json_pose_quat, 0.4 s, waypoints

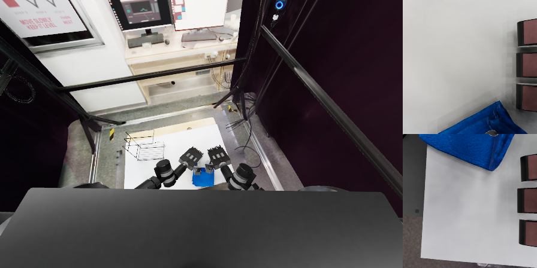R 409 -69 79, 6 75 -65, 65 -53 -55, 51, tips -26 92 160, -24 141 168, -30 163 144, -30 184 120. L 414 58 32, -17 -74 -65, -77 -31 56, 51, tips -24 -98 158, -25 -146 161, -30 -170 138, -32 -190 112. Base. Camera 115 0 1028, 51 1 -86, 1 -100 -1
{"right": {"position": [0.409, -0.069, 0.079], "rotation": [0.380, -0.857, -0.304, -0.169], "gripper": 0.051, "thumb": [-0.026, 0.092, 0.160], "index": [-0.024, 0.141, 0.168], "middle": [-0.030, 0.163, 0.144], "ring": [-0.030, 0.184, 0.120]}, "left": {"position": [0.414, 0.058, 0.032], "rotation": [0.406, 0.801, -0.426, 0.108], "gripper": 0.051, "thumb": [-0.024, -0.098, 0.158], "index": [-0.025, -0.146, 0.161], "middle": [-0.030, -0.170, 0.138], "ring": [-0.032, -0.190, 0.112]}, "base": [0.000, 0.000, 0.000]}

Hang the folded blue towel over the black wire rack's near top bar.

{"right": {"position": [0.422, -0.068, 0.064], "rotation": [0.381, -0.857, -0.303, -0.170], "gripper": 0.050, "middle": [-0.031, 0.163, 0.144], "ring": [-0.030, 0.185, 0.120]}, "left": {"rotation": [0.406, 0.801, -0.427, 0.108], "index": [-0.024, -0.145, 0.160], "middle": [-0.029, -0.170, 0.138], "ring": [-0.032, -0.190, 0.113]}}
